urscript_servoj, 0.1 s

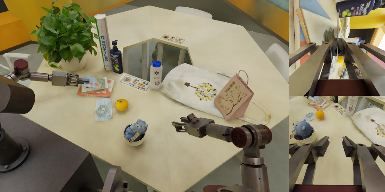R joints 131 -48 -98 -96 74 82 -21, 461 -214 147, 40 64 -66, 85 -53 0, 37. L joints 69 60 -100 -58 -97 58 -8, 550 423 65, 61 -73 -33, 20 -26 95, 2. Camera -93 -320 897, 61 32 -73, 46 -89 0
servoj([2.2834, -0.8321, -1.7091, -1.6756, 1.3000, 1.4358, -0.3669]) # right
rq_move(141) # right
servoj([1.2035, 1.0459, -1.7490, -1.0096, -1.6934, 1.0204, -0.1426]) # left
rq_move(249) # left

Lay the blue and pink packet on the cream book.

servoj([2.2817, -0.8297, -1.7073, -1.6699, 1.3058, 1.4382, -0.3687]) # right
rq_move(139) # right
servoj([1.2123, 1.0406, -1.7423, -1.0312, -1.6831, 1.0138, -0.1631]) # left
rq_move(161) # left
